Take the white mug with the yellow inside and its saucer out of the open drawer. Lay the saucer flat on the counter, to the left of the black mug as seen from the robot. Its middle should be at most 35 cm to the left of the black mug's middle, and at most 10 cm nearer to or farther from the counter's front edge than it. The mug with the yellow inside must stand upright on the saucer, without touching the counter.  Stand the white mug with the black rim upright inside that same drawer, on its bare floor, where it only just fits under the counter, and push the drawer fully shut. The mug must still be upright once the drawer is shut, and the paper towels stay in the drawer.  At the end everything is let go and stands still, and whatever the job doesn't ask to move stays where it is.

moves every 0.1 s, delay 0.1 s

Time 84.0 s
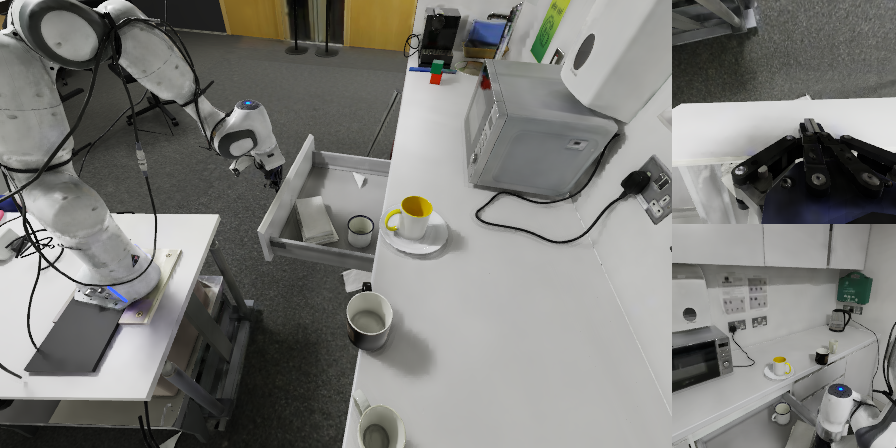C548 R450682454510599508521490597001e380537399

R562506494502500490499
R563506494502500490499
R566507494502500489499
R556507497502500491499
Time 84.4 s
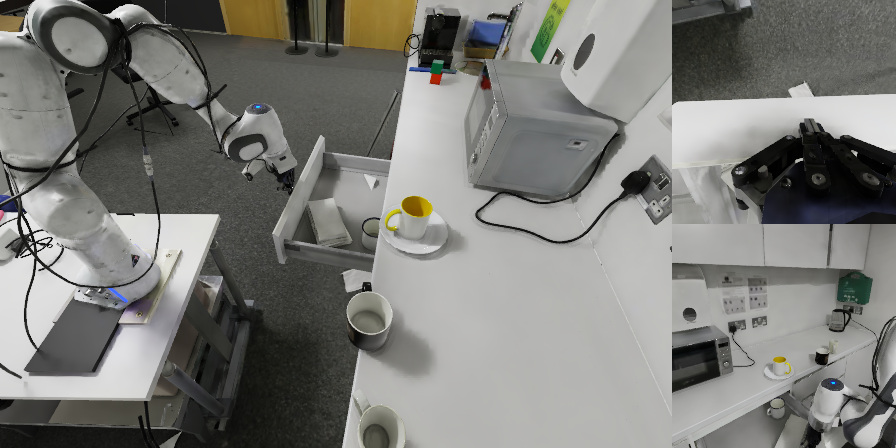C548 R463681451515598509520488597001e384540400

R559507496502500490499
R561507496502499490499
R564507495502499490499
R555507498502499491499
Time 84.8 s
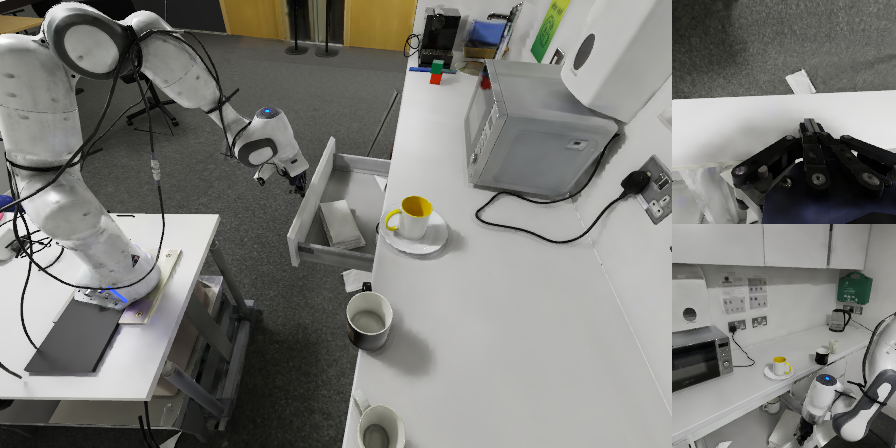C548 R476681448521597511519485597001e389543400

R557507497502500490499
R560507497502500490499
R563507496502499489499
R554507498501499491499
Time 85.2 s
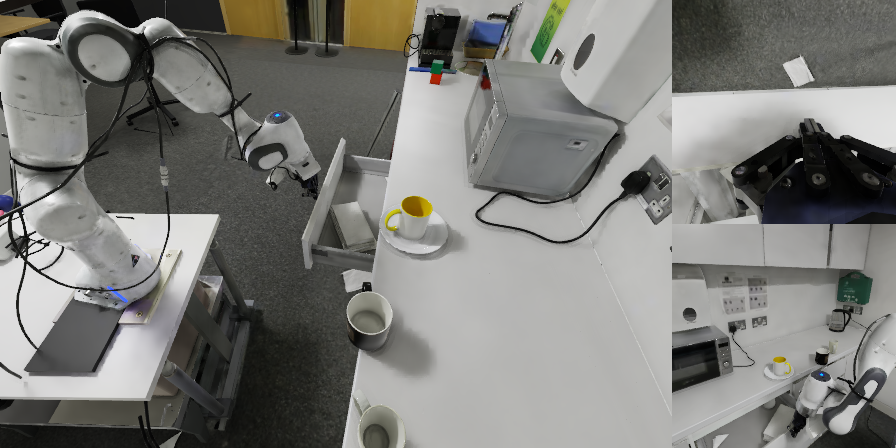C548 R486681446526596512518483597001e393545400

R557507498501499490499
R560507497501499490499
R564507496501499489499
R555507498501499490499
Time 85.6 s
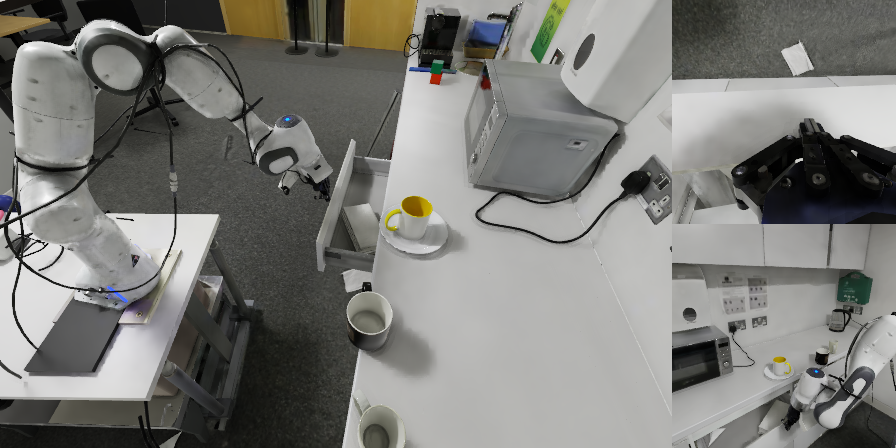C548 R498681443531594512517482597001e399549400

R558507498500500489499
R560507497500499489499
R564507497500499488499e530534504
R555507499500499489499
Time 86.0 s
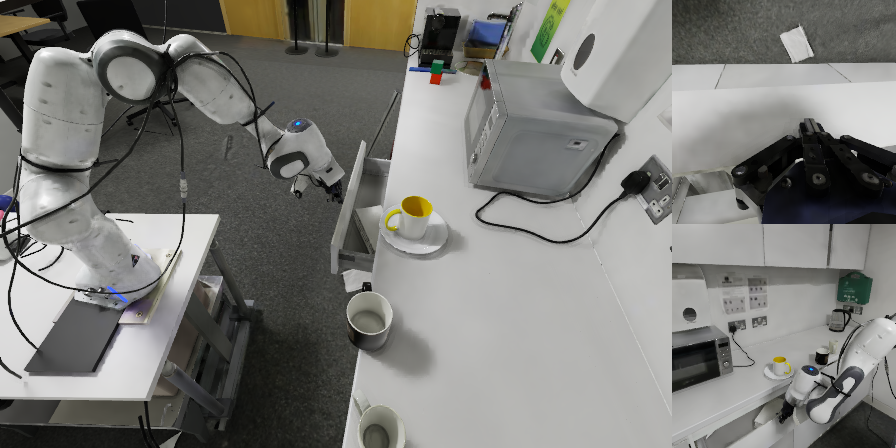C548 R508681440535593512516481597001e403553400

R559507498500499489499
R561507497500499488499
R559507498500498489499
R559507498500498489499
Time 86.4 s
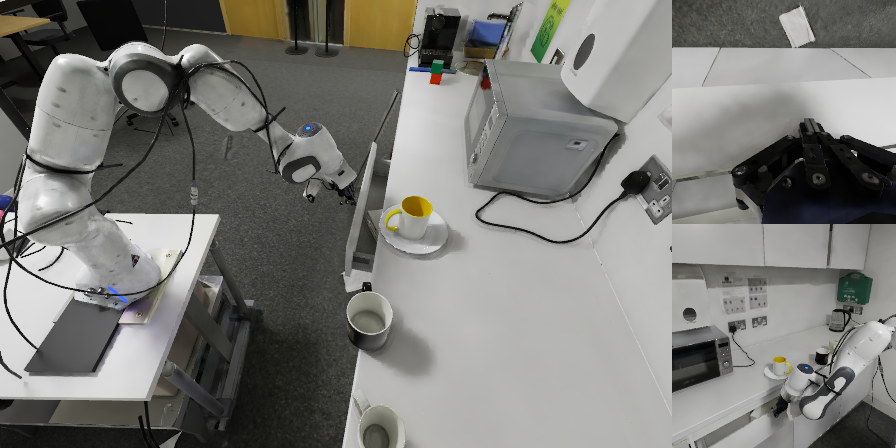C548 R520681438541591512515480597001e408558399

R558507498499498490499
R547507501499498491499
R544507501499498492499
R540507502499498493499
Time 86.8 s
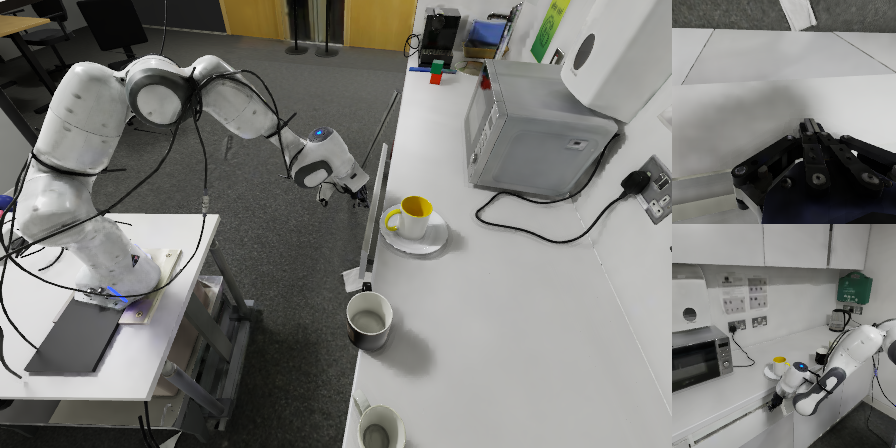C548 R531681435545588512514480597001e413563399

R537508503499498494499
R532508504499498494499
R529508504499498495499
R525508505499498496499
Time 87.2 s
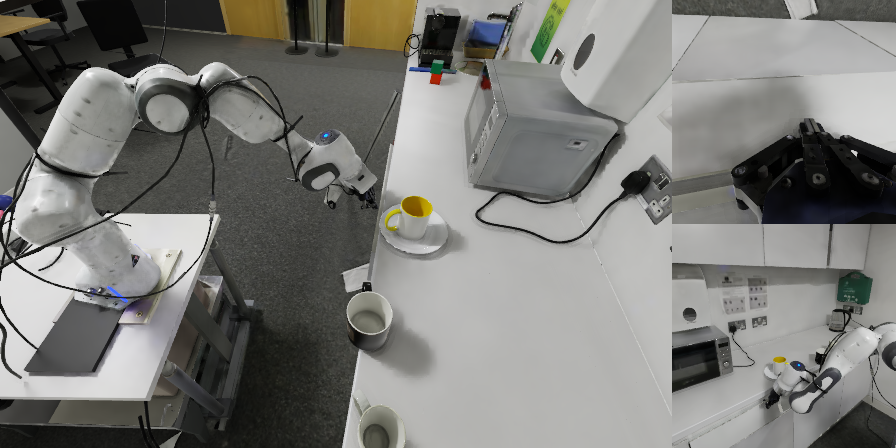C548 R538681434548587512514479597001e415567398

R523508505499498496499
R522508505498498496499
R522509505498498497499
R522509504498498497499
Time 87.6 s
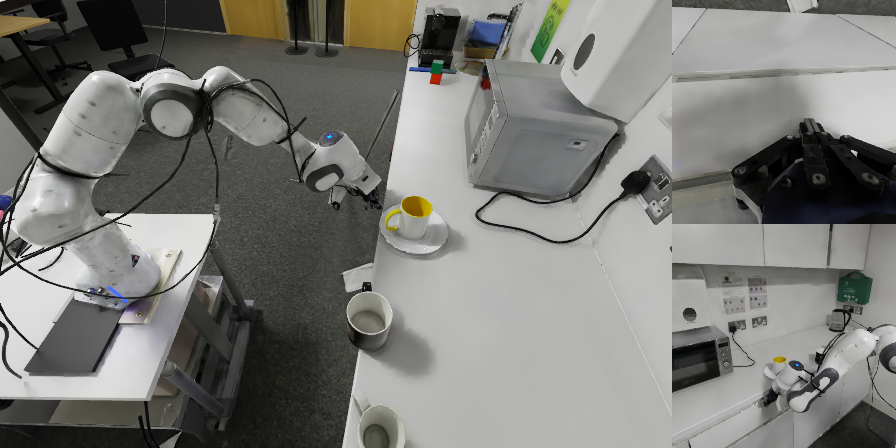C548 R541681433549586512514479597001e417569398

R521509504498498497499
R520509503498498496499
R520509503499498495499
R520509503499498495499
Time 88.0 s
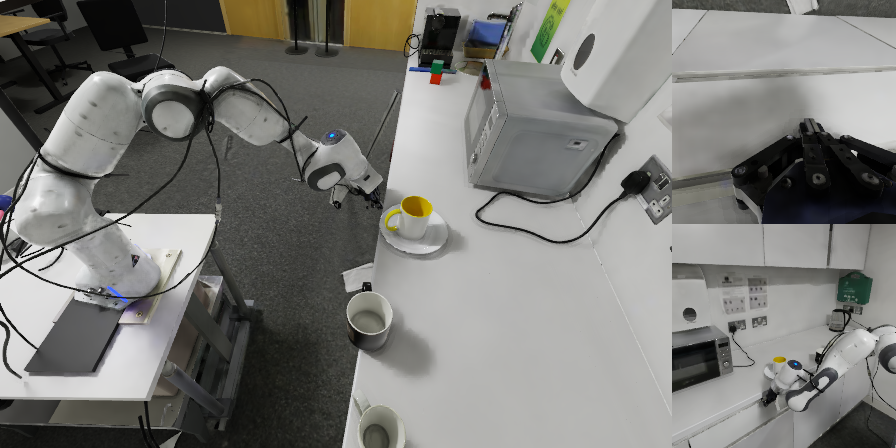C548 R541681434548587511514480597001e417570398

R520509503499498495499
R520509503499498495499
R520508503499498495499
R520508503499498495499
R520509503499498495499
R513504503499498495499
R506500504499498495499
R489490505499498495540
R471480506499498495540
R453471507498498496540
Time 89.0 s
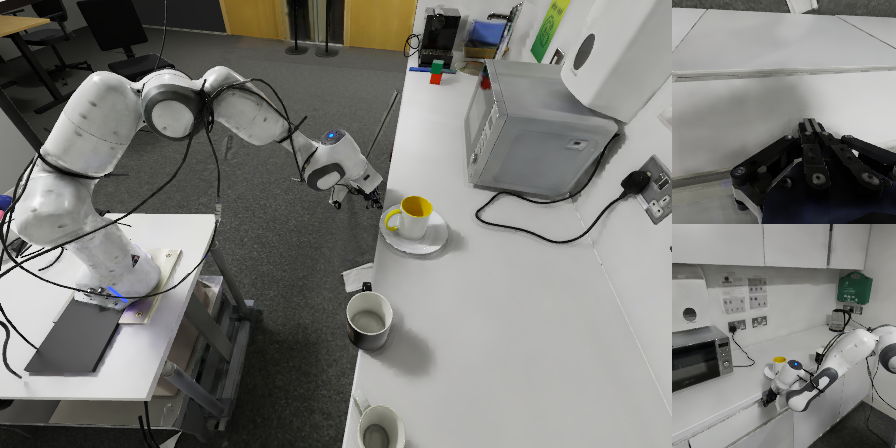C548 R541680434549586512513479597008e416568398

R437467506498498498540
R435469504499499499540
R437472502500501499540
R454483498500501499540
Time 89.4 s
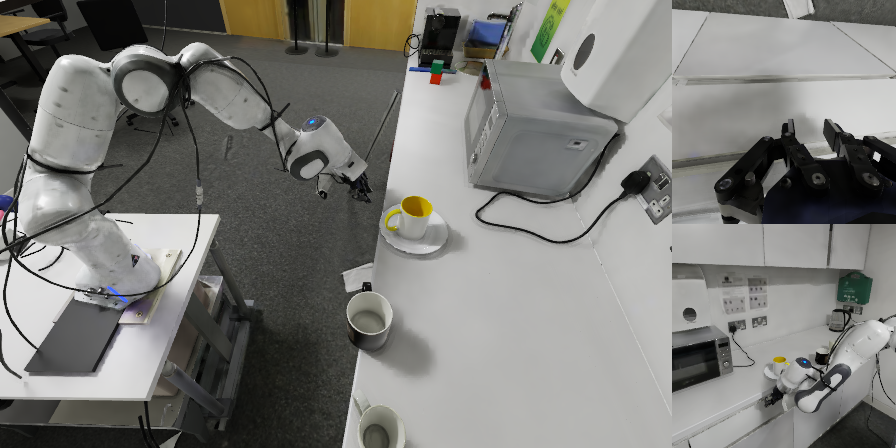C548 R527669437550586512510480597049e406556399

R470493496500502498539
R484500497500501498529
R493504498500501498520
R497504500500501497511
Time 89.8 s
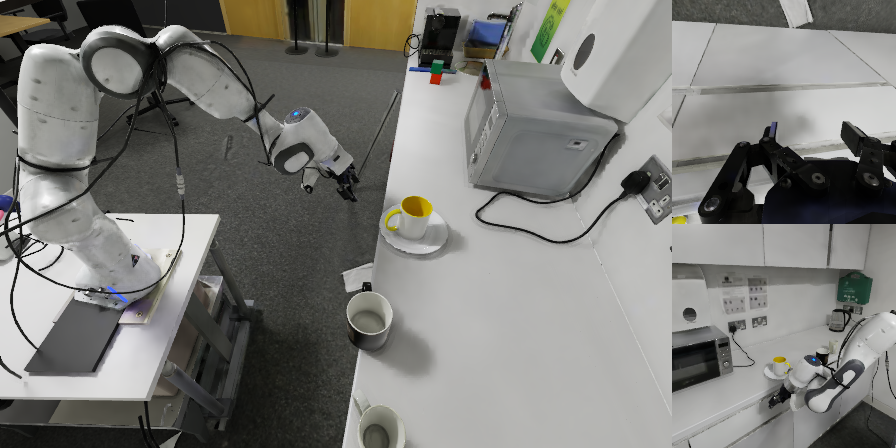C548 R519666436549586512511480597086e400550399

R498503501500501497500
R499503502
R499503503
R501502503
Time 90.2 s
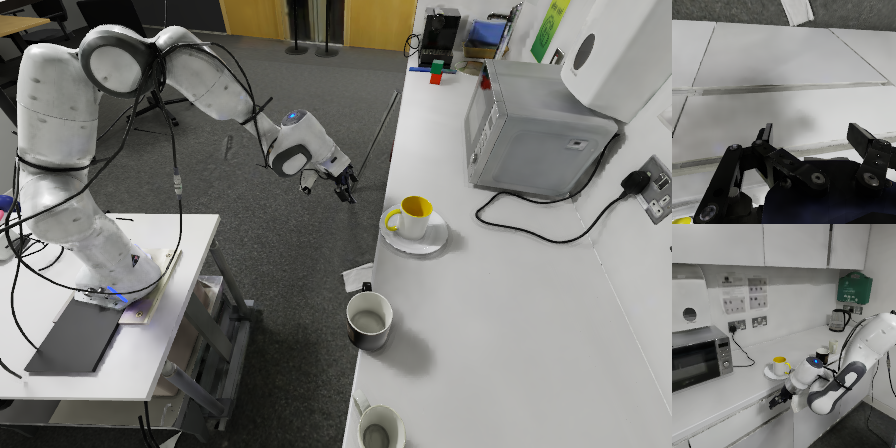C548 R519667436551585512511480597088e400550399

R502502501
R503502500
R503502499
R503502500
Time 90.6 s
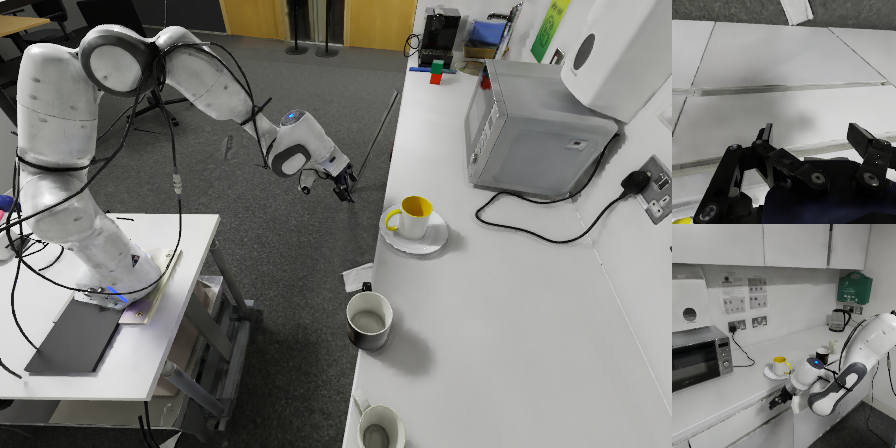C548 R518667436552585512511480597088e400550400

R502501501
R502500501
R502500502
R502499502
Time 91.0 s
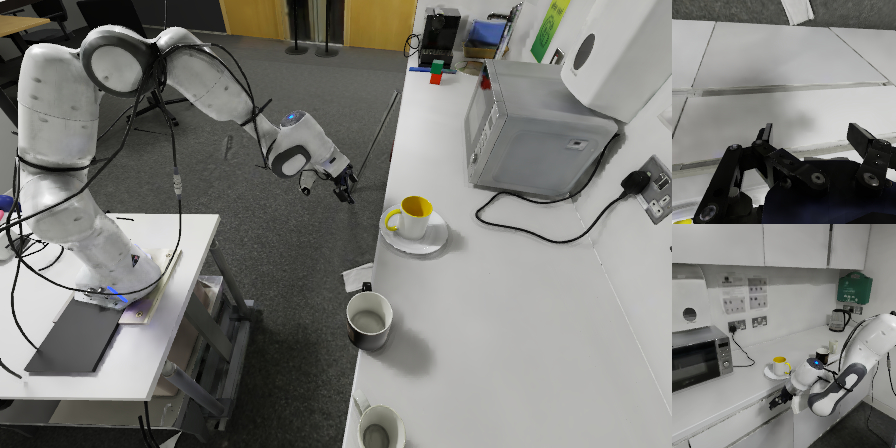C548 R519667436552585512511480597088e400550400

R502499502
R502500501
hold
hold
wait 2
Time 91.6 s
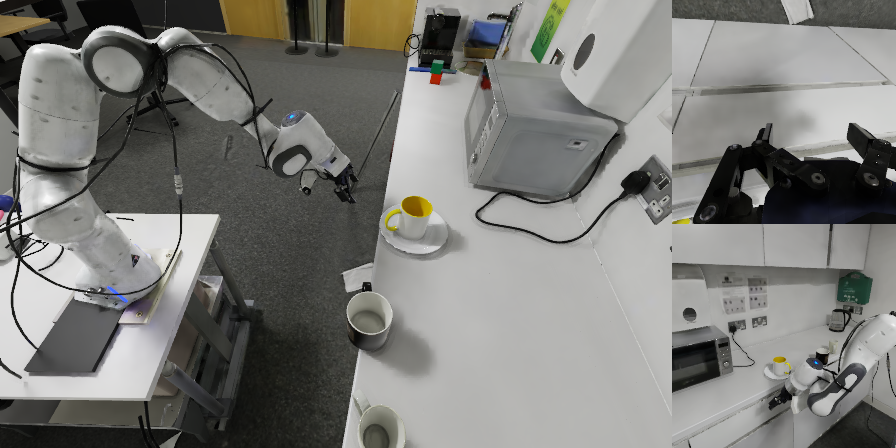C548 R519667436552585512511480597088e400550400

hold
hold
hold
hold
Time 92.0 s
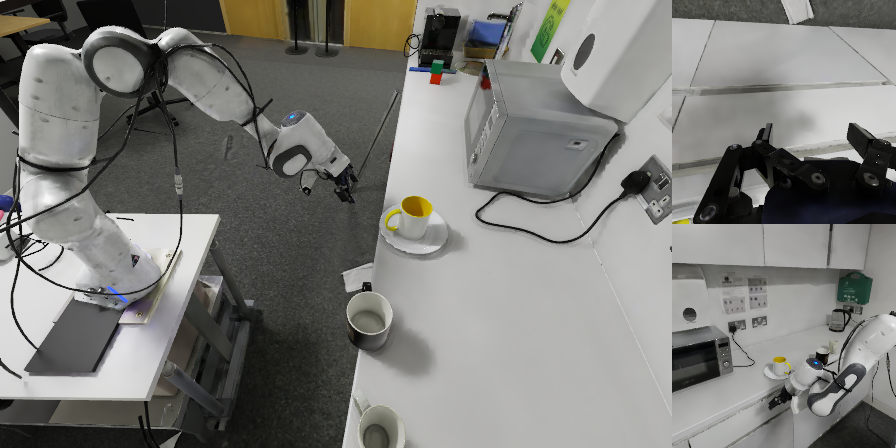C548 R519667436552585512511480597088e400550400

hold
hold
hold
hold
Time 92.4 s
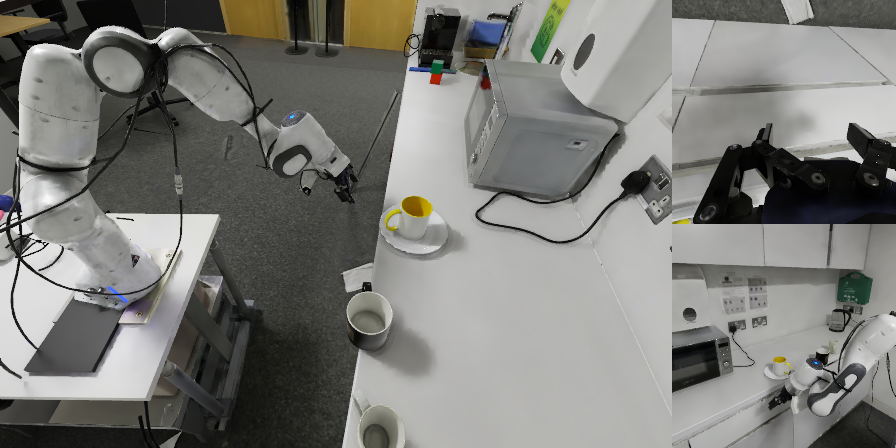C548 R519667436552585512511480597088e400550400

hold
hold
hold
hold
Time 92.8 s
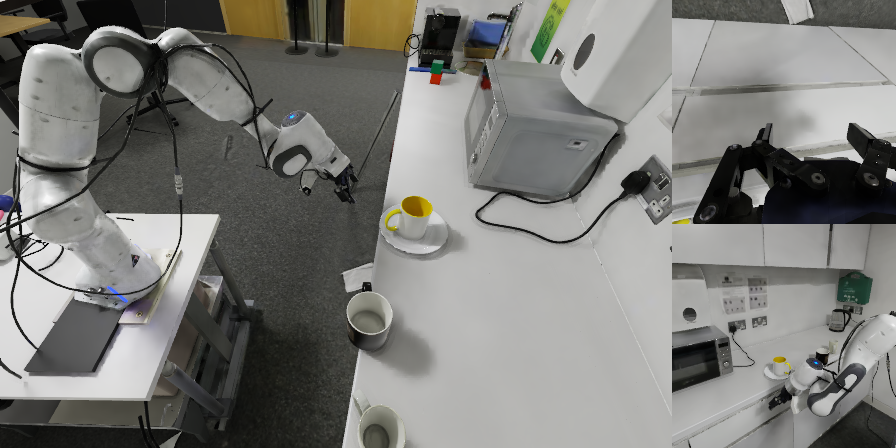C548 R519667436552585512511480597088e400550400

done
